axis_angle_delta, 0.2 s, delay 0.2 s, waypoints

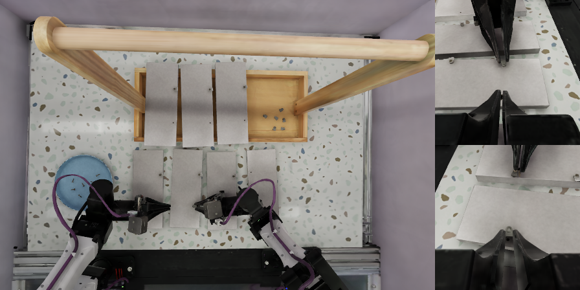R 191 -1 41, -11 96 -24, 99 10 -3, 9. L 198 94 73, -7 -98 -18, -100 7 2, 4. Camera 378 -20 900, 1 -6 -100, -2 -100 5

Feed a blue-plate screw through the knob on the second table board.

right position: 0.2 0.1 0.5; rotation: 0.05 -0.92 -0.38 0.7; gripper: 0.5
left position: -0.1 0.0 0.0; rotation: 0.51 0.74 0.43 0.7; gripper: 0.0
